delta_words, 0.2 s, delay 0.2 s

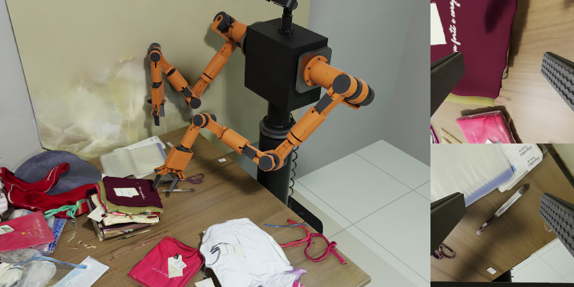R -260 1158 1882, 0 100 0, 19 0 98, 72. L -212 1213 1455, -47 86 -20, 76 50 41, 73. Camera 1321, 0 56 83, 100 0 0

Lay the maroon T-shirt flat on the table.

R tipaway 0 L left 14 away 28 tipnear 3 cw 6 tipleft 1
